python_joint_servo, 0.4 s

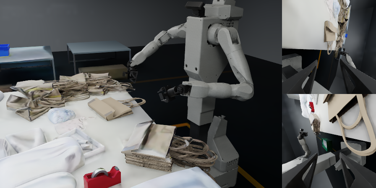R joints 35 -75 -1 82 -92 -54 53, 371 -510 208, 26 84 -47, -14 -45 -88, 62. L joints 1 37 -14 -107 133 52 -38, 506 131 280, 27 -84 -47, 13 -45 88, 62. Torso joints -150. Base. Head 0 52. Camera 1532 1642 960, -47 -82 -34, -87 50 0
right.servo_j([0.611, -1.306, -0.020, 1.429, -1.599, -0.935, 0.926])
right.gripper.move(0.062)
left.servo_j([0.021, 0.642, -0.238, -1.865, 2.322, 0.905, -0.656])
left.gripper.move(0.062)
torso.move(-0.150)
base.move(0.000, 0.000, 0.000)
head.move(0.000, 0.908)

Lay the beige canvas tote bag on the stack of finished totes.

base.move(0.013, -0.015, 0.011)
